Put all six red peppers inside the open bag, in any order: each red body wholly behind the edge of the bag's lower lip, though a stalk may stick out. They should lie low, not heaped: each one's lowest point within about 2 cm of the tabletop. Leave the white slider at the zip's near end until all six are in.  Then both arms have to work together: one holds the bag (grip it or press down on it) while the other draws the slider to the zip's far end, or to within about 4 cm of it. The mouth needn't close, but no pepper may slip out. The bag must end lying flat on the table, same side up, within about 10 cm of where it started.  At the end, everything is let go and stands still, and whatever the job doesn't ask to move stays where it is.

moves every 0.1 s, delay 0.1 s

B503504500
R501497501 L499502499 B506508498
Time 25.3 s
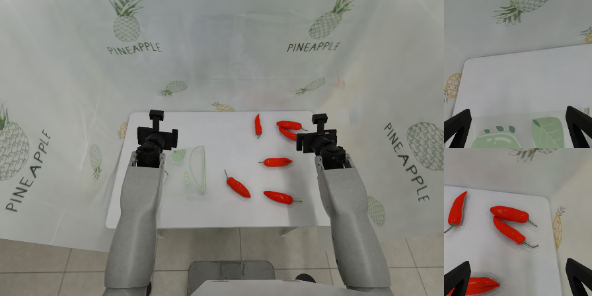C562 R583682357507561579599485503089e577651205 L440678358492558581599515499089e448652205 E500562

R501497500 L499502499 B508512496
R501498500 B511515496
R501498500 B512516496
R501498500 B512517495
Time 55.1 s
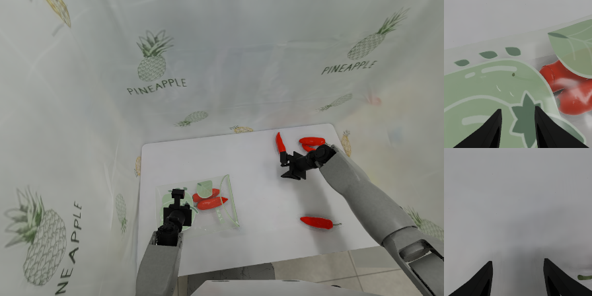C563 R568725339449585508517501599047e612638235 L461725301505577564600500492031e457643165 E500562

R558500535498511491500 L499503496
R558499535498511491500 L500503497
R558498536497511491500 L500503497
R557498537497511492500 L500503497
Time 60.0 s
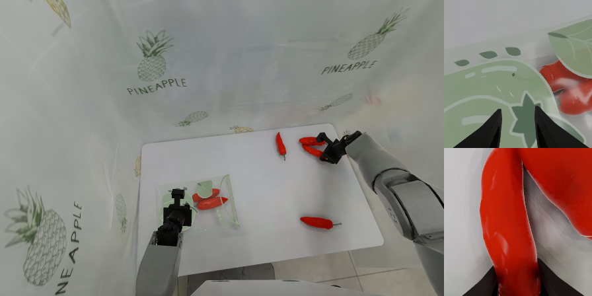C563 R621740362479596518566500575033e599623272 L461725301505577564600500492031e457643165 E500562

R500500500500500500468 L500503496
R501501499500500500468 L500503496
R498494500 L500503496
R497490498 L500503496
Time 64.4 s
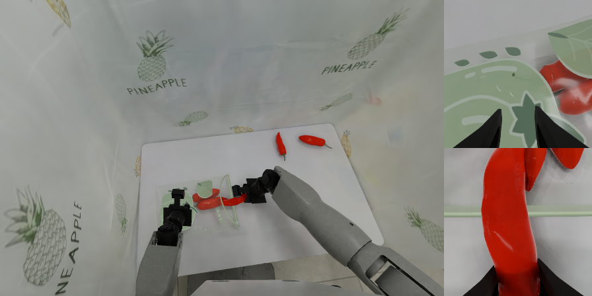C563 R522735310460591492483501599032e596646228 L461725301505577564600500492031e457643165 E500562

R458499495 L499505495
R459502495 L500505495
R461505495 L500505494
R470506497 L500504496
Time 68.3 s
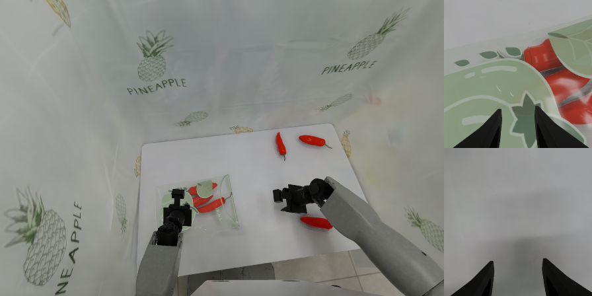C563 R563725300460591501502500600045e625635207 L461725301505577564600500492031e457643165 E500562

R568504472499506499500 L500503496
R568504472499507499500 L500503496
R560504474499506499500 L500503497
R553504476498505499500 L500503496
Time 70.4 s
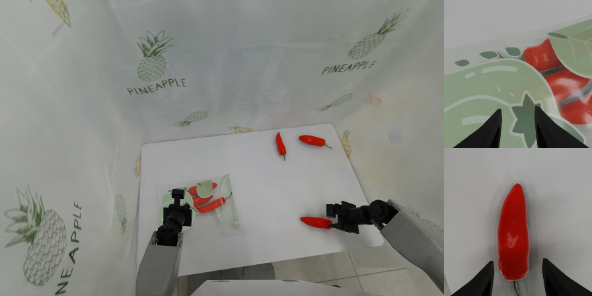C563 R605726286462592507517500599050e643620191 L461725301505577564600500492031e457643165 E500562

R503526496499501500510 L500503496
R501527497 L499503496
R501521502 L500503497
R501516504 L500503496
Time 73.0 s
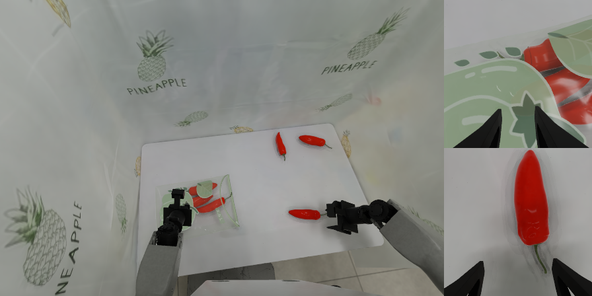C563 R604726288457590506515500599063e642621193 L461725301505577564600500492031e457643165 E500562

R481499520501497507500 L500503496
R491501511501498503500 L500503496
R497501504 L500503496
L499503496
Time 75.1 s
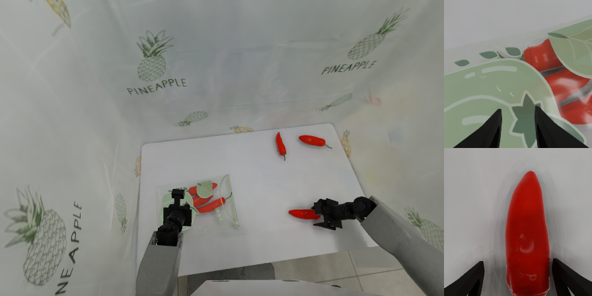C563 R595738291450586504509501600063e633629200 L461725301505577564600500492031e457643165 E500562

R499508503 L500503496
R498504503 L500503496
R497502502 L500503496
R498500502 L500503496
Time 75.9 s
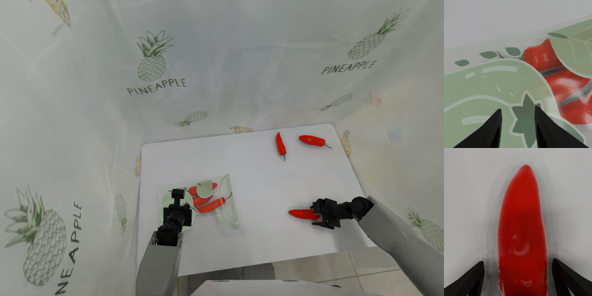C563 R595740292450586505510500600063e632631201 L461725301505577564600501492031e457643165 E500562

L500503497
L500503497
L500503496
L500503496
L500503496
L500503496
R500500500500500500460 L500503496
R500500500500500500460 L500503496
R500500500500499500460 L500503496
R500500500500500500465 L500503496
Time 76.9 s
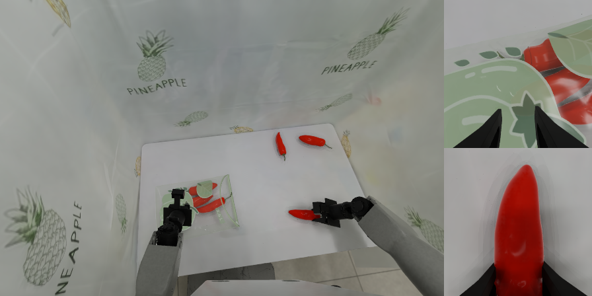C563 R595740292450586505509500600036e632631201 L461725301505577564600501492031e457643165 E500562

R500500500500500500465 L500503496
R500500499499500500465 L500503497
R496489501 L500503496
R493478504 L500503496
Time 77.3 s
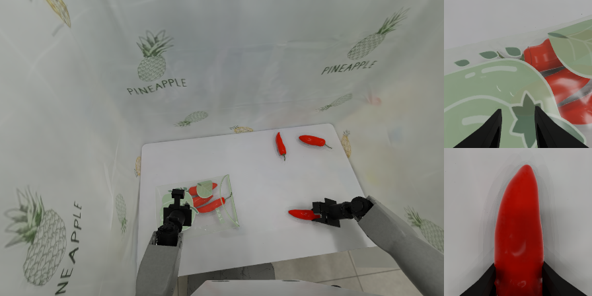C563 R595740292450587504509500600036e632630201 L461725301505577564600500492031e457643165 E500562

R481466508501497501490 L500503496
R475460512501496501490 L500503496
R458471518500490503490 L500503496
R445484524500486504490 L499503497
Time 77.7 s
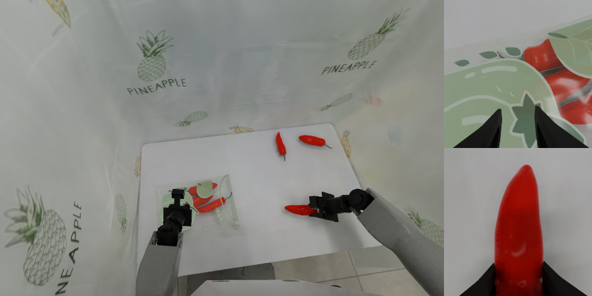C563 R587728295449586501505501600036e633629202 L461725301504577564600501492031e457643165 E500562

R437493532501484505490 L500503497
R457494526502490505490 L500503496
R459495525501490504490 L500503497
R478499514500493501490 L500503497
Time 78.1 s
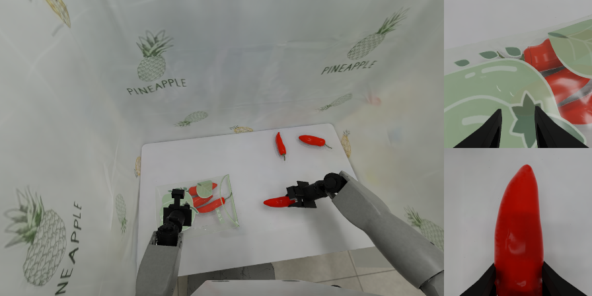C563 R566724304444583492485500599036e625635214 L461725301504577564600501492031e457643165 E500562

R465502517500491502490 L500503496
R469498516501493504490 L500503497
R457499521499489504490 L500503497
R452504521499488504490 L500503497
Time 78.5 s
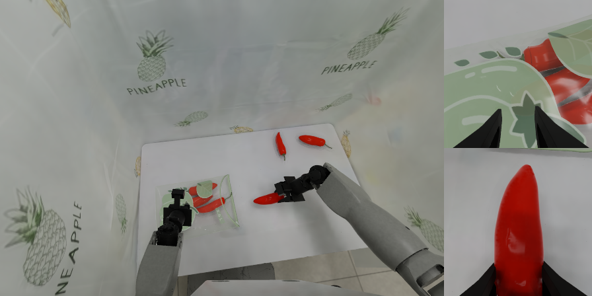C563 R554726308444581484474501596036e617638224 L461725301504577564600501492031e457643165 E500562

R450511523500488503490 L500503497
R456511517501493504490 L500503497
R472513507500497502490 L500503497
R491510501 L500503497
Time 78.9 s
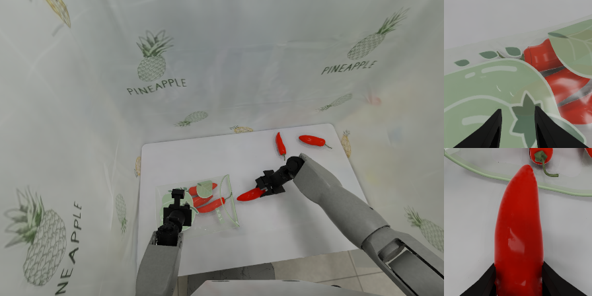C563 R537730315443579476461499592036e604641235 L461725301505577564600500492031e457643165 E500562

R503507498 L499503496
R503502499 L499503496
R502501499 L500503497
R502501499 L500503497
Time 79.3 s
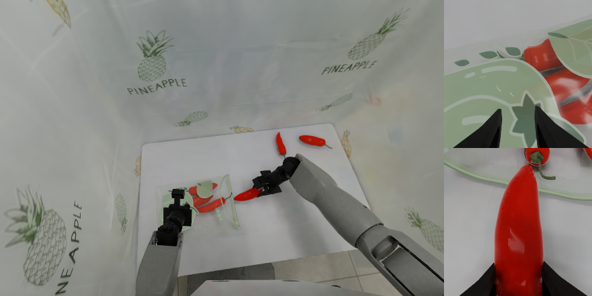C563 R536732315443579476461500592036e601642237 L461725301505577564600500492031e457643165 E500562

L500503497
L500503497
L499503497
L500503497
L500502497
L500502497
L500503497
L500503497
R489502493 L499504496
R478505487 L499505495
R467507481 L499505495
R456506477 L500505495
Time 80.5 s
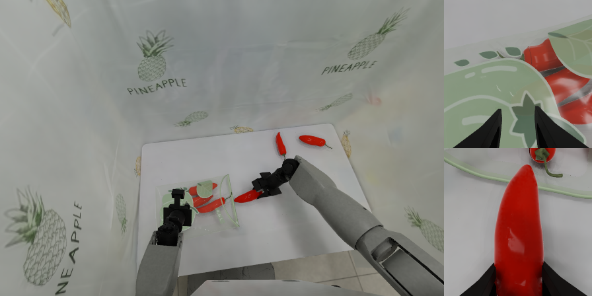C563 R534734312444580476461501592036e601642235 L461725301505577564600500492031e457643165 E500562

R453502479 L499505495
R456501482 L500505495
R459500485 L499505495
R459500485 L499505495
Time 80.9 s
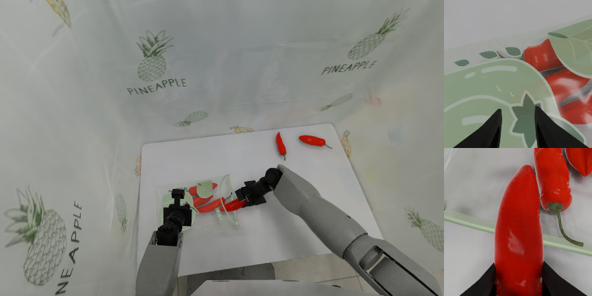C563 R518736304444579475460501592036e594645232 L461725301505577564600500492031e457643165 E500562

R460502486 L500505495
R462505485 L500505495
R471506489 L499503496
R480506493 L500502497
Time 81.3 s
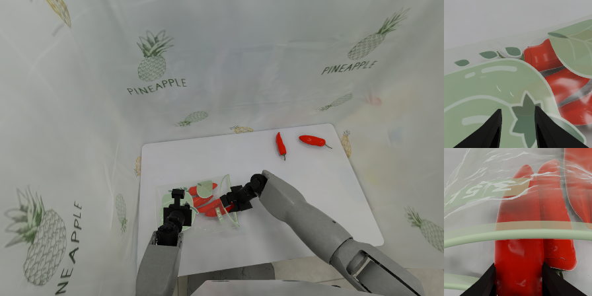C563 R506736300444579475460500592036e589647230 L461725301505577564600500492031e457643165 E500562

R490504496 L500502497
R497502499 L500503497
L500503497
L499503497
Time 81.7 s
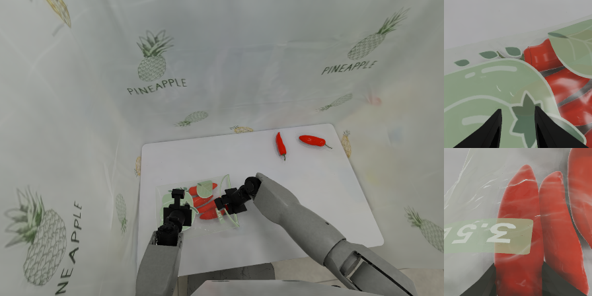C563 R500738297443579475460500592036e585648230 L461725301505577564600500492031e457643165 E500562

L500503497
L500502497
L499502497
L500503497
L500503497
L499503497
L500503497
L499503497
L500503497
R500500500500500500515 L499503497
R500500500500500500515 L500502497
R500500500500500500513 L500503497
L499503497
L499503497
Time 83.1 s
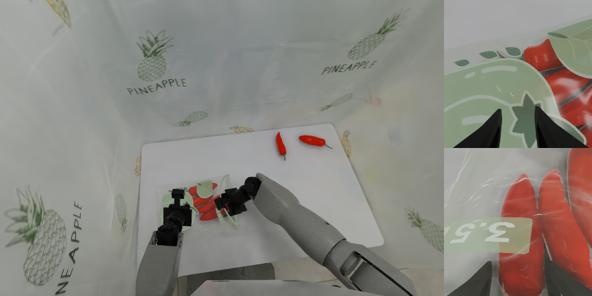C563 R500738297443579475460500592049e585648229 L461725301505577564600500492031e457643165 E500562

L500503497
L500503497
R509494504 L500503497
R518489508 L500503497
R532482513 L500503497
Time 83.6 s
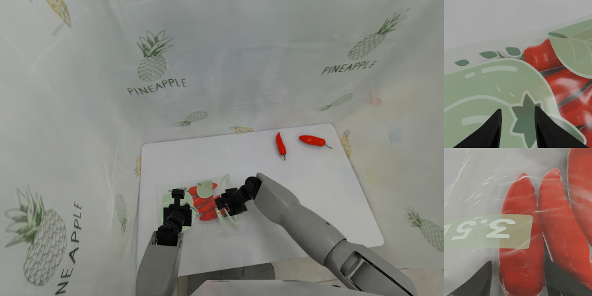C563 R500738298444579475460500592049e585648229 L461725301505577564600500492031e457643165 E500562

R539478517 L500503497
R542478521501504500500 L500503497
R542480521500506500500 L500503497
R541485527500515500500 L499502497
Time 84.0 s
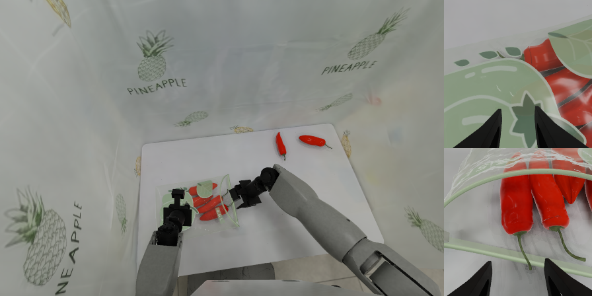C563 R514730304443579477462500593049e595646230 L461725301505577564600500492031e457643165 E500562

R541491530500522501500 L500503497
R535498527499526502500 L500503497
R530503524498526501500 L499503497
R525504523499527501500 L500503497
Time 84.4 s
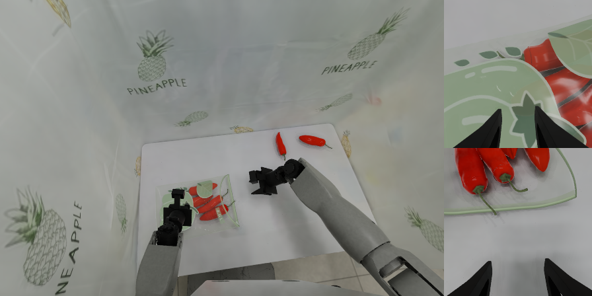C563 R532724320437578498496500600049e602644225 L461725301505577564600500492031e457643165 E500562

R521502524500527502500 L500503497
R521502524500527503500 L500502497
R521502525499527503500 L499503497
R521502526500527502500 L500503497
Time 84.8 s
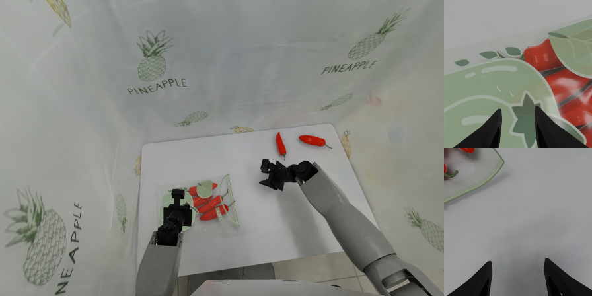C563 R544725331440577524536499593049e600646219 L461725301505577564600500492031e457643165 E500562

R519501527500526502500 L500503497
R519502526500526503500 L499502497
R520502527501527503500 L500503497
R520502527501527502500 L500503497
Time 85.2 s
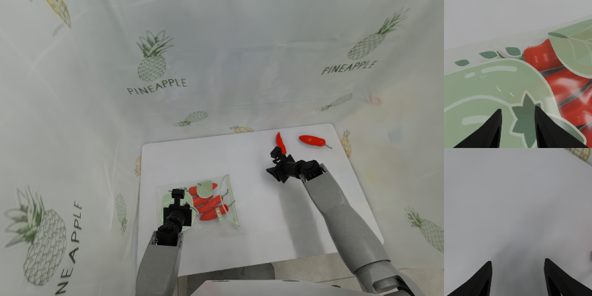C563 R555724345453575547570499572049e591649217 L461725301505577564600500492031e457643165 E500562

R518503526500527503500 L500503497
R517502528501527503500 L500503497
R517501529501527502500 L500503497
R513499528501524502500 L500503497
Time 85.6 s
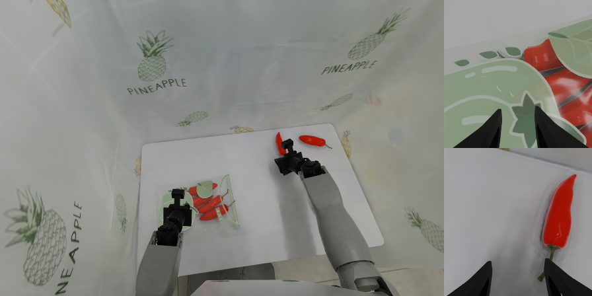C563 R567726355475574563593499538049e578650218 L461725301505577564600500492031e457643165 E500562

R511496528502521503500 L499503497
R507497521502515502500 L500503497
R504499515501511501500 L500503497
R499499508501505501500 L499502497
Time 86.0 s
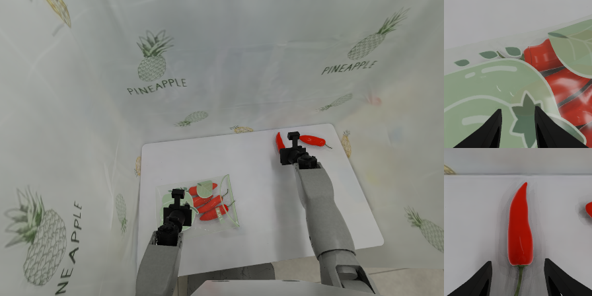C563 R573725364492572569599500513049e567650224 L461725301505577564600500492031e457643165 E500562

R499499504e503500503 L500503497
R499499502e506500501 L500503497
R502499501 L500503497
R504500501 L500503497
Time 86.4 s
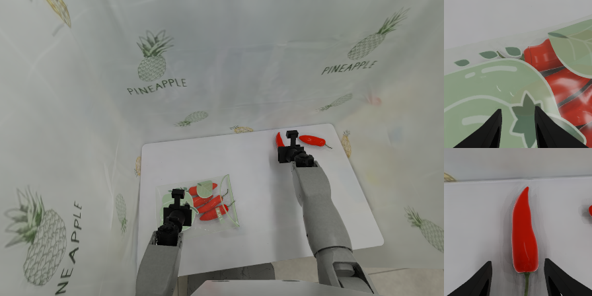C563 R572725366493572569600501509049e566650226 L461725301505577564600500492031e457643165 E500562

R502499501 L500503497
L499503497
L500503497
L500502497
L500502497
L500503497
L500503497
L500503497
R500509506500500500509 L499503497
R501518513500500500509 L499503497
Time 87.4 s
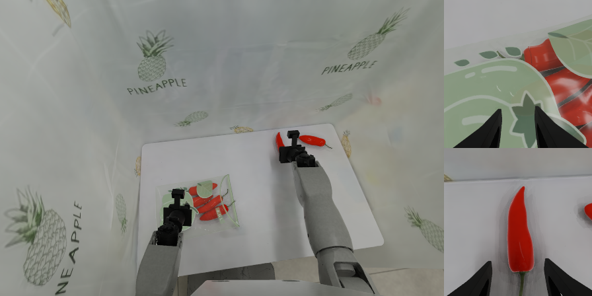C563 R573726366494572569600501508051e566650227 L461725301505577564600500492031e457643165 E500562

R501524514499500500505 L500503497
R501522516 L500503497
R500519511 L499503497
R500517505 L500502497
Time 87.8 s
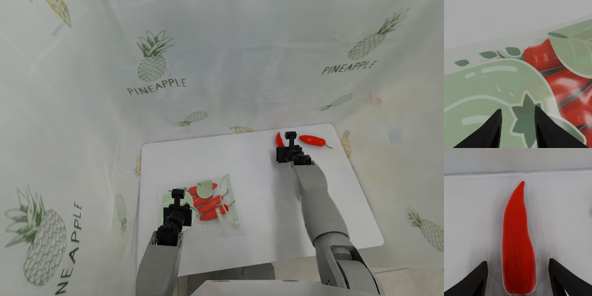C563 R573735370494572569600501508057e566648235 L461725301505577564600500492031e457643165 E500562

R499512502 L500503497
R500510500 L500503497
R500505500e506499503 L500502497
R500502500e506500501 L499502497
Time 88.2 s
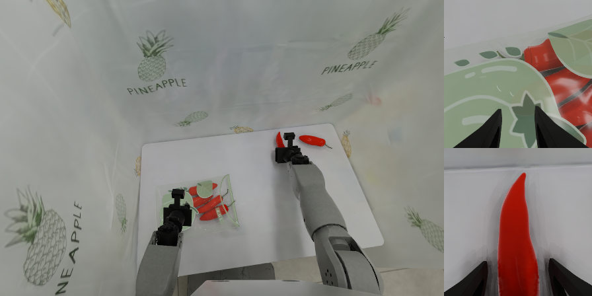C563 R573739372494572569600501508057e566646240 L461725301505577564600500492031e457643165 E500562

R502500500 L500503497
R503500501 L500503497
L500503497
L500503497
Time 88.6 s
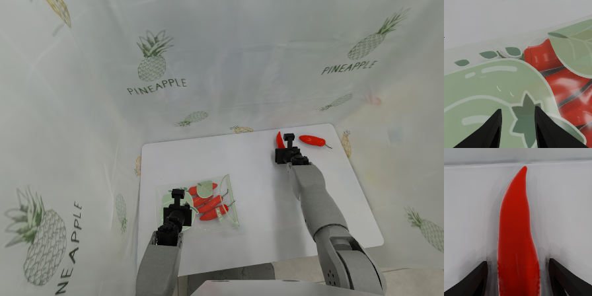C563 R573740371494572569600501508057e568646239 L461725301505577564600500492031e457643165 E500562

L500503497
L500502497
L500503497
L500503497
L500503497
L499503497
L499503497
R500500500500500500460 L500502497
R500500500500500500460 L500502497
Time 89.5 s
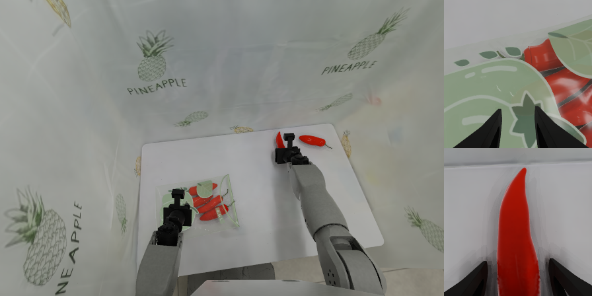C563 R573740371494572569600501508050e568646240 L461725301505577564600500492031e457643165 E500562

R499500499500500500460 L499503497
R500500500500500500470 L500503497
R500500500500500500471 L500503497
R499500500500500501471 L500503497
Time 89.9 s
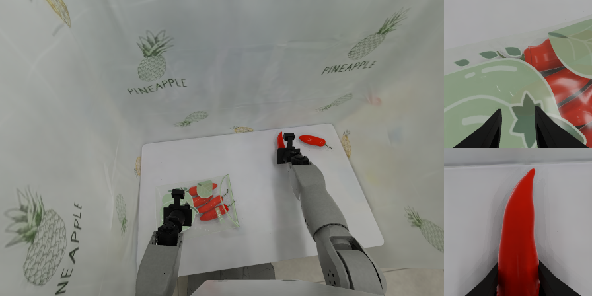C563 R573740371494572569600500508030e568647239 L461725301505577564600500492031e457643165 E500562

R497489496 L500503497
R496477492 L500503497
R489466481501494500490 L500502497
R484465469500489500490 L499503497
R480479457499479500490 L499503497
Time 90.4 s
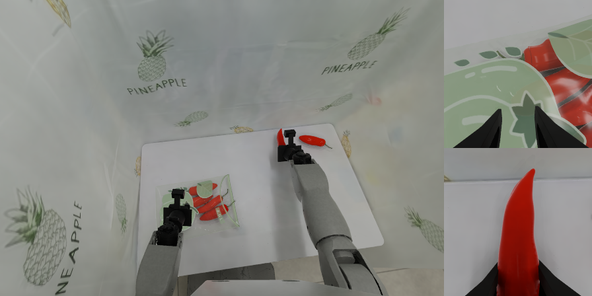C563 R569728368490572569599501513030e570649230 L461725301505577564600500492031e457643165 E500562

R481492451499473499490 L500503497
R489501451500471498490 L500502497
R491503454501471498490 L499503497
R488502456500470498490 L500503497
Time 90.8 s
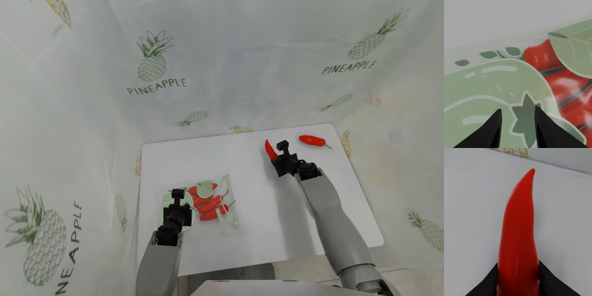C563 R558725349464572559587502550030e584650215 L461725301505577564600500492031e457643165 E500562

R485500458501470498490 L500503497
R485497461501471499490 L500503497
R484499459501471499490 L500503497
R483501459501470499490 L500503497
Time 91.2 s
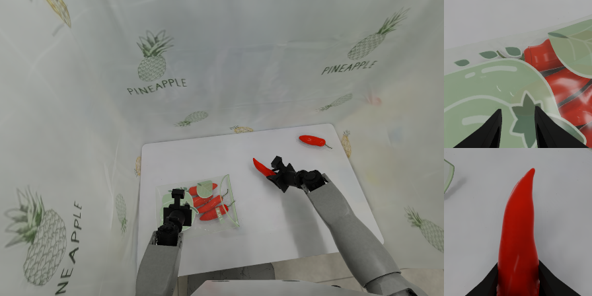C563 R551725333444572542561502579030e598647210 L461725301505577564600500492031e457643165 E500562

R482503460500470499490 L500502497
R482507467500474499490 L500503497
R482510475502477500490 L500503497
R484515486501486500490 L500503497
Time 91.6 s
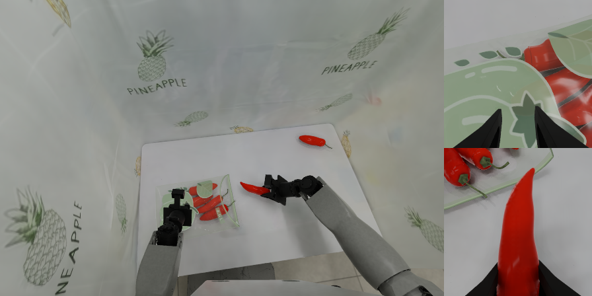C563 R541728314432572513519501598030e607644212 L461725301505577564600500492031e457643165 E500562

R489519492500493500490 L500503497
R494511500 L500503497
R497503501 L500503497
R499499502 L499503497
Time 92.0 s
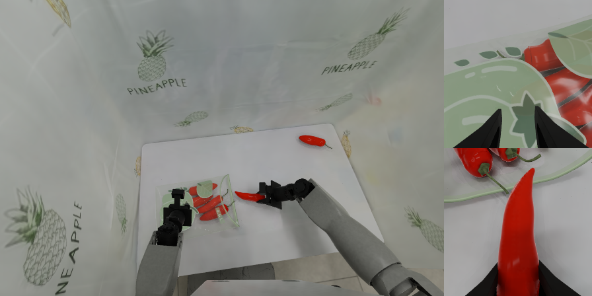C563 R537734309431572505509501600030e605645215 L461725301505577564600500492031e457643165 E500562

R500498503 L500503497
R499498503 L500502497
R499499502 L499503497
R499499502 L500503497
L500502497
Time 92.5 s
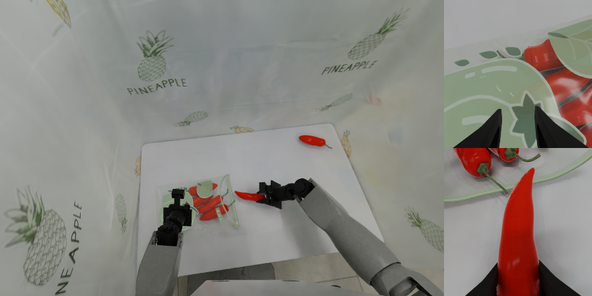C563 R537734310431572505509501600030e605645216 L461725301505577564600500492031e457643165 E500562

L500503497
L500503497
L499502497
L500503497
L499503497
R490502502499500498490 L499504496
R479504504499499497490 L500505495
R466503507500499497490 L499505495
R460503507500500497490 L499505495
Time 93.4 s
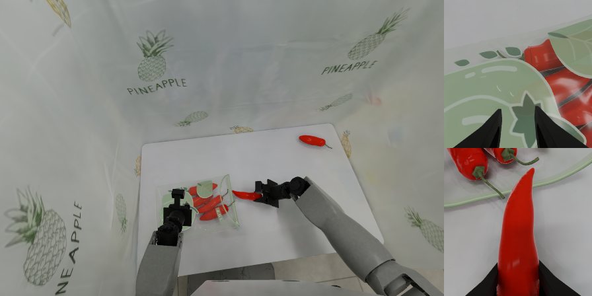C563 R533734311433574505508501600030e602645217 L461725301505577564600500492031e457643165 E500562

R460503505 L499505495
R462503504 L499505495
R465503503 L500505495
R465503502 L500505495
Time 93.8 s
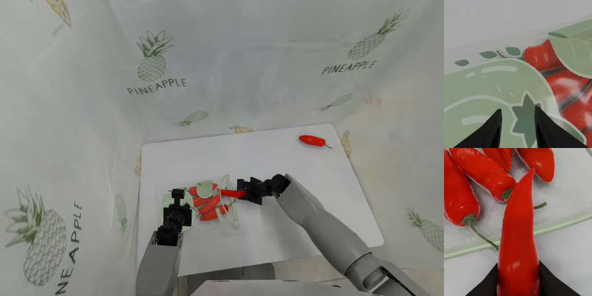C563 R517735314434575505508500600030e593648221 L461725301505577564600500492031e457643165 E500562

R464502502 L500505495
R464503501 L499505495
R467505501 L500505495
R471508502 L499505495
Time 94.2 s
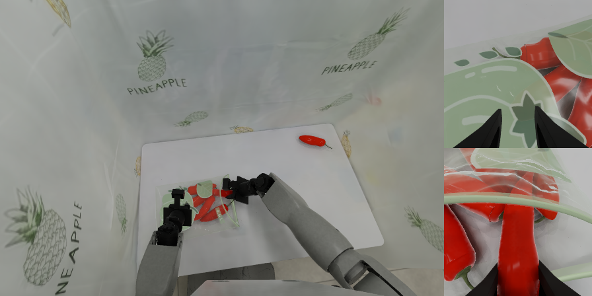C563 R503735315434575505508500600030e584649224 L461725301505577564600500492031e457643165 E500562

R480509501 L499504496
R486508500 L500502497
R494507499 L499502497
R501506499 L499503497
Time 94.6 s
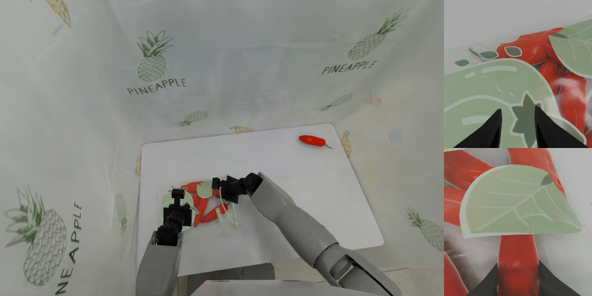C563 R494737316433574505508500600030e578649227 L461725301505577564600501492031e457643165 E500562

R503505498 L500503497
R503505498 L500503497
R504505498 L500503497
R503505498 L500503497
R502504499 L500503497
R502503499 L500503497
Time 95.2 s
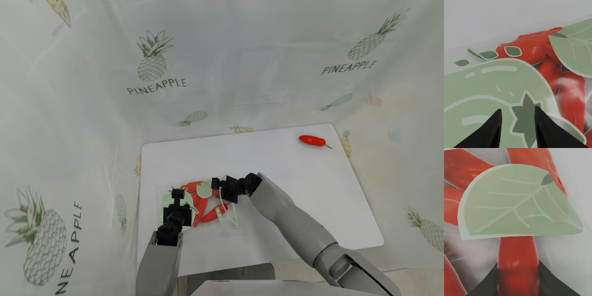C563 R494737316433574505508500600030e577649227 L461725301504577564600501492031e457643165 E500562

R502502499 L500503497
L500503497
L500503497
L500503497
L500503497
R500500500500499500515 L500503497
R500500500500499500515 L500503497
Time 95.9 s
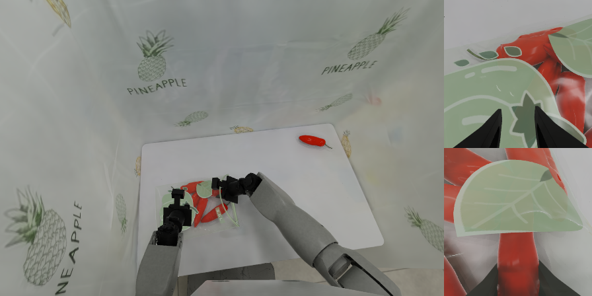C563 R494738316434575505508500600030e577649227 L461725301504577564600501492031e457643165 E500562

R500500500500500500513 L500503497
R498497500 L500503497
R497497500 L500503497
R498498500 L500502497
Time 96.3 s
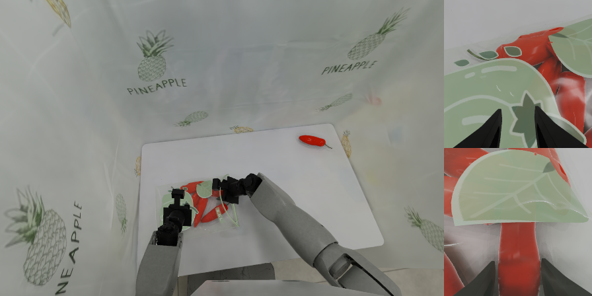C563 R495739316435576505508500600043e578649227 L461725301504577564600501492031e457643165 E500562

L500502497
R508494499 L500503497
R518488499 L500503497
R533483498 L500503497
R543481497 L500503497
R547480498 L500502497
